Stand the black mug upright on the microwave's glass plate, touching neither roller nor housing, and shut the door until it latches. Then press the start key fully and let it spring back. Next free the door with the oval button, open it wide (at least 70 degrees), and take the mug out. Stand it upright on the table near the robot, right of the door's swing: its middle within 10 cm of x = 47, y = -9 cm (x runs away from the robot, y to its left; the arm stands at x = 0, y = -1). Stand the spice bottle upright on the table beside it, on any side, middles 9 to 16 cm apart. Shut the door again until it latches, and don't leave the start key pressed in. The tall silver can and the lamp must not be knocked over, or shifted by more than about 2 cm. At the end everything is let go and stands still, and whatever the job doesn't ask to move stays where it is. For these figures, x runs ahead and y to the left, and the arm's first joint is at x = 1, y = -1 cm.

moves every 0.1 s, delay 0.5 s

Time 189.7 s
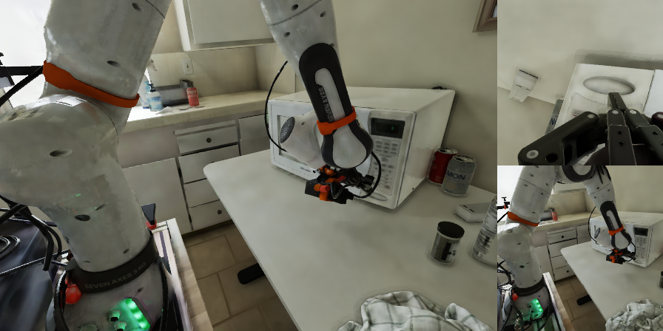C524 R583599406573566518455526586000e492464353

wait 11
R501497501
R503496503
R506495505
R507494506
R508495507
R507496508
R506497509
R506498509
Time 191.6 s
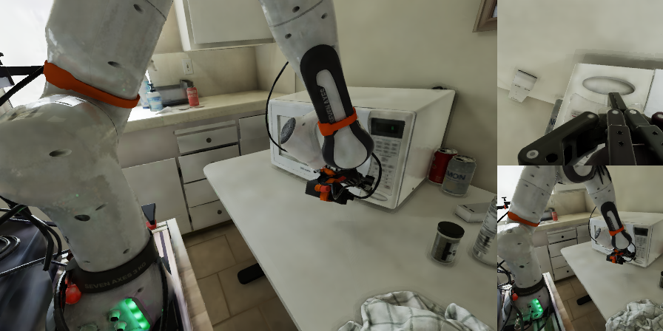C524 R584599406573566518456526586000e492464353

R506498509
R505499508
R505499508
R506499508
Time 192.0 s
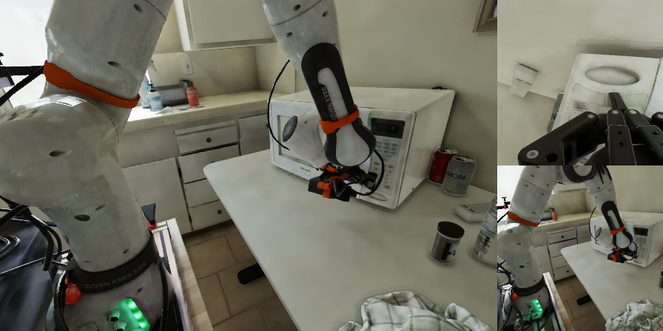C524 R586597407574565518457526586000e492464353

R506499508
R505499508
R506499508
R506499508
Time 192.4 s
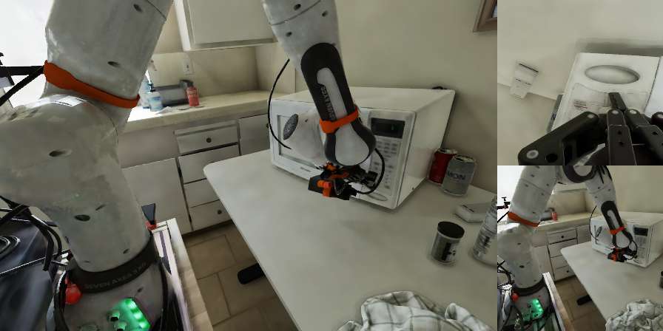C524 R586597407573566518457526586000e492464353

R506499508
R506499508
R506499508
R498501502
R490502495
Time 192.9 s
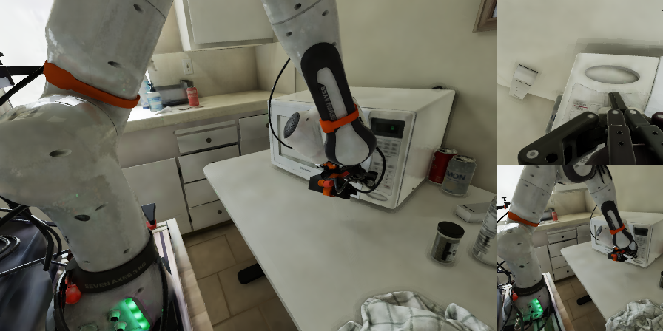C524 R586597407572567517456526586000e492464353

R492512491
R495522487
R500528486
R503532486
R505527492
R507519499
R508512504
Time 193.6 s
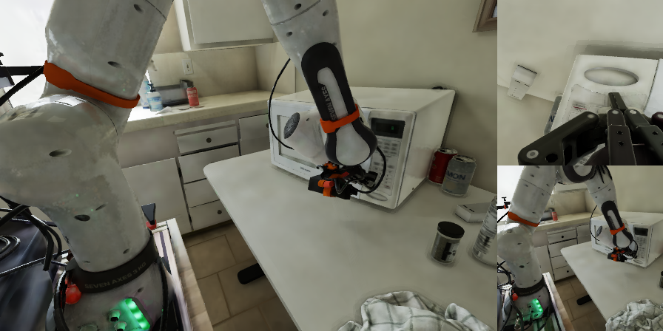C524 R585599406572567518455527585000e493466353

R509507507e510510495
R508506507e510509494
R508506505
R509507505
